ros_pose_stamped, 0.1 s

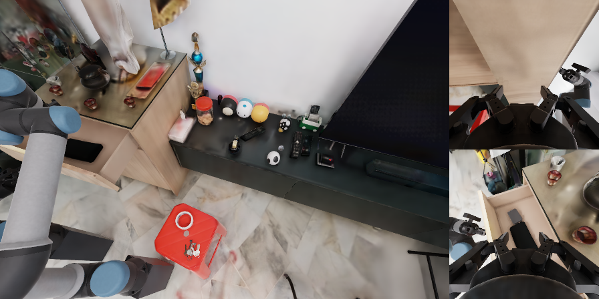R 424 172 536, 14 47 -87, 94 -34 -3, 71. L 255 266 346, 82 -57 7, -9 0 100, 85. Camera 174 -657 1122, 50 17 -85, 32 -95 0
right_pose: {position: {x: 0.4242, y: 0.1716, z: 0.5356}, orientation: {x: -0.795, y: -0.550, z: -0.198, w: 0.158}}
right_gripper: {position: 0.0707}
left_pose: {position: {x: 0.2550, y: 0.2658, z: 0.3455}, orientation: {x: 0.612, y: 0.299, z: 0.354, w: 0.641}}
left_gripper: {position: 0.0849}

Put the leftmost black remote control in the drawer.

right_pose: {position: {x: 0.4273, y: 0.1186, z: 0.5735}, orientation: {x: -0.820, y: -0.510, z: -0.202, w: 0.161}}
right_gripper: {position: 0.0658}
